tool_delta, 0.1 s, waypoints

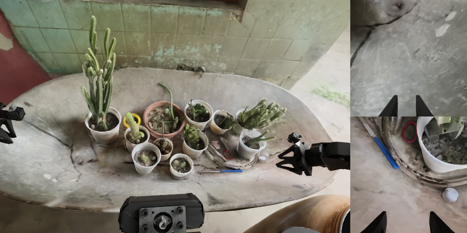R 446 587 309, -51 82 27, 55 8 83, 41. L -434 469 285, 18 98 2, 11 0 -99, 17. Camera 720, 6 76 65, 100 -8 0

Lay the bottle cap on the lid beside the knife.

R471581516525495475501 L501500500501500501501
